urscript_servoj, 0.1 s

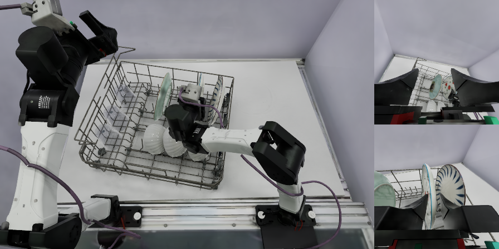R joints 59 115 75 30 82 4, 379 -7 193, 91 -41 -4, -40 -91 11, 34. L joints -4 69 90 -23 0 -23, 373 272 476, 100 -6 -2, -5 -92 39, 88. Camera -111 44 856, 50 0 -87, -1 -100 0
servoj([1.0215, 2.0124, 1.3134, 0.5217, 1.4382, 0.0728]) # right
rq_move(157) # right
servoj([-0.0629, 1.1968, 1.5733, -0.3970, -0.0019, -0.3950]) # left
rq_move(1) # left

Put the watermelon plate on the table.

servoj([1.0230, 2.0086, 1.3112, 0.5111, 1.4334, 0.0840]) # right
rq_move(159) # right
